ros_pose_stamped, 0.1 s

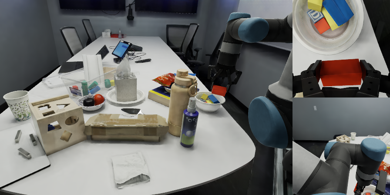R 335 -243 147, 4 7 -100, -98 -21 -6, 55. Camera 192 551 437, 51 -75 -43, -82 -57 2
pose: {position: {x: 0.3351, y: -0.2435, z: 0.1466}, orientation: {x: -0.777, y: 0.629, z: 0.007, w: 0.042}}
gripper: {position: 0.0548}

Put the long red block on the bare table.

pose: {position: {x: 0.2914, y: -0.2180, z: 0.0950}, orientation: {x: -0.641, y: 0.760, z: 0.030, w: 0.100}}
gripper: {position: 0.0154}
